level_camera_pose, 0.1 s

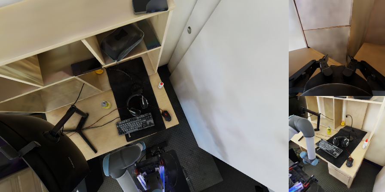R -110 1265 -115, 27 -16 95, -96 -1 27, 70. Camera 1178, 0 99 16, 100 0 0
R472816221527484595404499527070

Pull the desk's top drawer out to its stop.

R473816221528485595404498528070
